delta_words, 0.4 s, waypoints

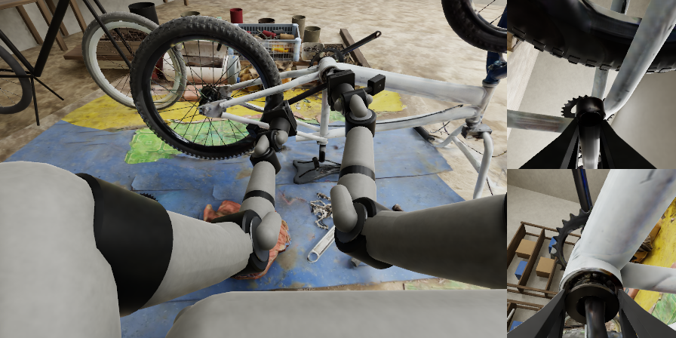R 234 344 709, -2 0 100, 25 97 0, 42. L 94 416 680, 25 -13 96, -46 -89 0, 16. Base. Camera 786, -1 72 70, 100 1 0

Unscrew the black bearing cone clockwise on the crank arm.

R left 4 tipleft 21 close 5 L right 0 tipaway 0 close 7 B500500500
